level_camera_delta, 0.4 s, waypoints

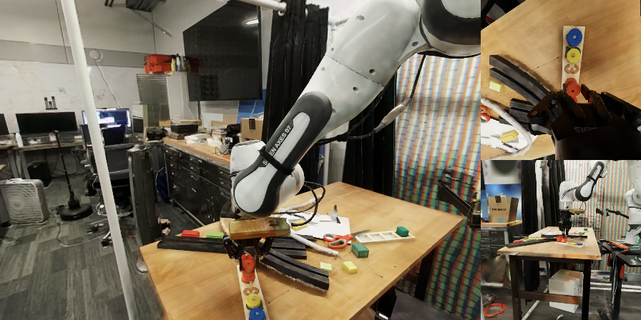R 15 440 558, 1 100 0, -99 1 -14, 38. Camera 508, 0 24 97, 100 2 0

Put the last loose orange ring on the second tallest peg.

R500504499500500500462
